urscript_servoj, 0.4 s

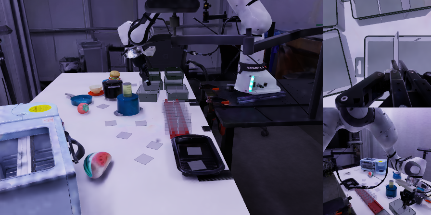R joints -9 36 -7 -108 1 123 -7, 505 -156 78, -38 4 -93, 14 99 -2, 7. Camera 500 1313 534, -4 -92 -38, -100 5 0
servoj([-0.1550, 0.6358, -0.1267, -1.8772, 0.0179, 2.1478, -0.1289])
rq_move(234)

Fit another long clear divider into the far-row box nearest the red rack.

servoj([-0.1576, 0.6540, -0.1252, -1.8713, 0.0204, 2.1647, -0.1310])
rq_move(255)
